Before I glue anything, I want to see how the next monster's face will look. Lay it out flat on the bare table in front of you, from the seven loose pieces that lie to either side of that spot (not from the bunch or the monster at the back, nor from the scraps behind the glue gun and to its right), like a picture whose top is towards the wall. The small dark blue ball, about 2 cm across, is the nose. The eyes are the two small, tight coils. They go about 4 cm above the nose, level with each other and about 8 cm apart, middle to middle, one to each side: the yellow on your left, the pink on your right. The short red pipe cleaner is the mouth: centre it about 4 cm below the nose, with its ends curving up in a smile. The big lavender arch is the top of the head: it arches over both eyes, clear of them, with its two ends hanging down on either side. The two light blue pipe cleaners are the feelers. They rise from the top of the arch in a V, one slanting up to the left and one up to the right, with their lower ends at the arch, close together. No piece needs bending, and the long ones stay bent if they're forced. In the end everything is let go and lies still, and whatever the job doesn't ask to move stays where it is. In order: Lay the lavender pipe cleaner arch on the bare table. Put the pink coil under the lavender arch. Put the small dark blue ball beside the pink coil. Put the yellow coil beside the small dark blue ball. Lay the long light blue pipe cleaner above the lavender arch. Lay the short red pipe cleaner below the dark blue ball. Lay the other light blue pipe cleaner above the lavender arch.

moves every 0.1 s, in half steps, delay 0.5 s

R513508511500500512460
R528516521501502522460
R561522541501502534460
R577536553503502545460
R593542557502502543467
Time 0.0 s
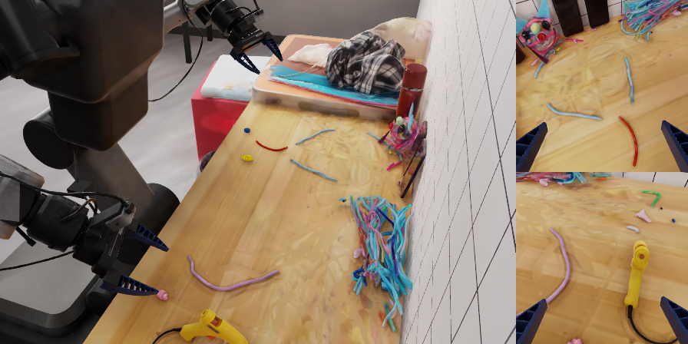C537 R454674397582558498498499400102e343609427 L510647570564557448435503424102e407625584

R590550556502500540483
R571550551506498534500e640548442
R557544539503498526500e612520442
R532532516499498519500
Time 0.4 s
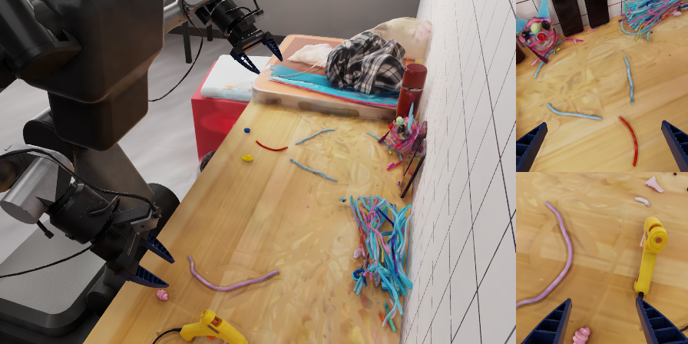C537 R458682401565576497496499400050e352619426 L510647570564557448435503424102e407625584

R522520515500498512500
R510510506e519496477
R504504507e504492479
hold
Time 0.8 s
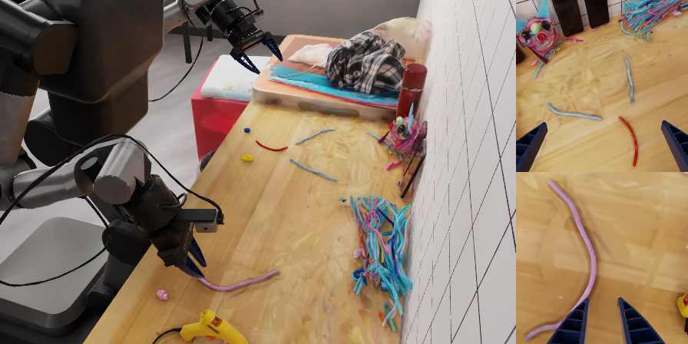C537 R472692411541591498494501400025e380636418 L510647570564557448435503424102e407625584

hold
hold
hold
R509514499500498500500
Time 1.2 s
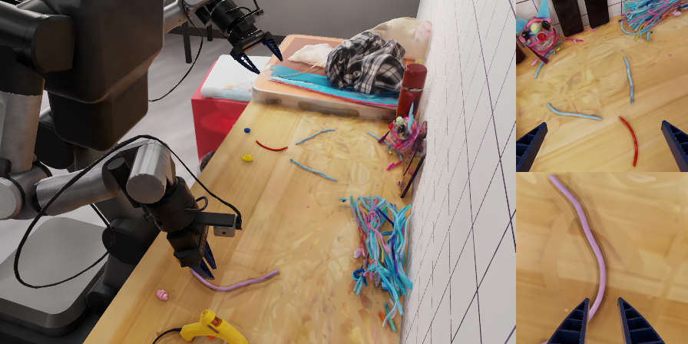C537 R476696413534594498494500400025e389636413 L510647570564557448435503424102e407625584

R514528501500496500500
R519544501e513494479
R520552502500496500500e518492478
R514546496
R509534499
R507520500
